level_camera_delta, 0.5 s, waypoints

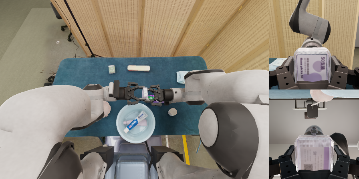R 66 597 212, -100 -1 -1, 1 0 -100, 57. L 49 560 213, 100 0 1, 1 0 -100, 59. Camera 803, 0 92 39, 100 0 0

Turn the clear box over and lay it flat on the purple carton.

R500500501500501500528 L501501500500500500460
